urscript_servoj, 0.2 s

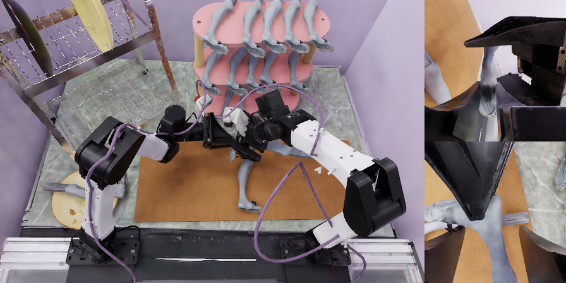R joints 27 86 63 -36 -22 -44, 296 -107 123, 25 54 -80, 96 -27 12, 71. L joints -32 116 53 57 51 -69, 299 -65 143, 11 -99 -5, -27 -8 96, 20. Camera -184 19 944, 52 -2 -86, 0 -100 3
servoj([0.4702, 1.5078, 1.0961, -0.6266, -0.3831, -0.7601]) # right
rq_move(48) # right
servoj([-0.5647, 2.0172, 0.9164, 1.0012, 0.8957, -1.2059]) # left
rq_move(196) # left

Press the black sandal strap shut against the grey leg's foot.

servoj([0.4858, 1.5398, 1.1200, -0.6111, -0.3750, -0.7419]) # right
rq_move(45) # right
servoj([-0.5632, 2.0156, 0.9162, 1.0016, 0.8981, -1.2056]) # left
rq_move(255) # left
